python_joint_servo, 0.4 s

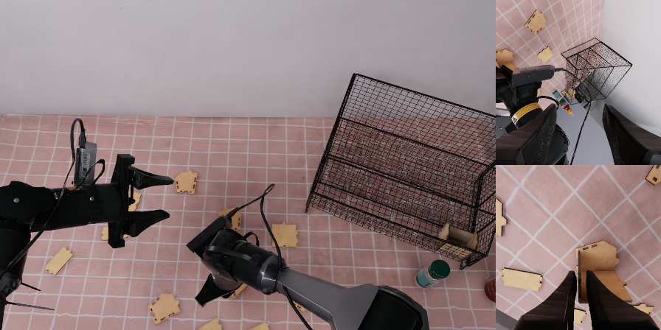R joints 55 117 -85 -1 60 13, 221 41 53, -1 0 -100, 69 -72 0, 12. L joints 5 78 -65 -58 69 -41, 306 143 286, 34 -76 -56, 73 -17 66, 50. Camera 18 8 939, 47 0 -88, 0 -100 1
right.servo_j([0.969, 2.040, -1.478, -0.015, 1.051, 0.232])
right.gripper.move(0.012)
left.servo_j([0.083, 1.354, -1.131, -1.019, 1.202, -0.718])
left.gripper.move(0.050)

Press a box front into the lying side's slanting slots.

right.servo_j([0.816, 1.965, -1.556, -0.004, 1.192, 0.220])
right.gripper.move(0.011)
left.servo_j([0.054, 1.342, -1.111, -0.981, 1.179, -0.693])
left.gripper.move(0.051)
